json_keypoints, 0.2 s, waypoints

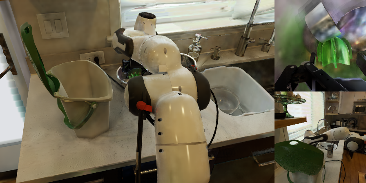R 807 -19 37, 15 12 -98, -3 99 12, 70. Camera -165 145 770, 75 -14 -64, -17 -98 1
{"arm": {"points": [789.7, -33.5, 154.6, 809.1, -63.5, 31.5, 805.9, 25.8, 42.1]}}

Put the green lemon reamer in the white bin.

{"arm": {"points": [788.2, -31.4, 153.6, 808.5, -62.3, 30.9, 806.7, 26.9, 41.0]}}
